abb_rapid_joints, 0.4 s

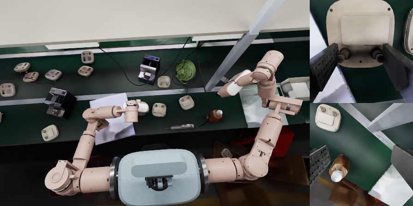R joints -10 50 64 -105 79 139 10, 417 -407 291, 26 1 -97, 60 -78 16, 82. L joints 19 97 -19 -97 -61 111 -82, 393 98 76, 20 -3 -98, -18 -98 -1, 57. Camera 61 9 1125, 34 -2 -94, -7 -100 0
T_ROB_R: MoveAbsJ [-9.8,50.0,63.9,-105.0,78.7,138.6,10.3], vmax, fine, tool0;
T_ROB_R: g_MoveTo 81.9;
T_ROB_L: MoveAbsJ [18.5,96.8,-18.6,-96.6,-60.7,111.3,-82.2], vmax, fine, tool0;
T_ROB_L: g_MoveTo 57.4;

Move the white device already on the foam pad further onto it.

T_ROB_L: MoveAbsJ [17.6,97.2,-19.3,-96.5,-61.4,111.9,-82.3], vmax, fine, tool0;
T_ROB_L: g_MoveTo 16.1;
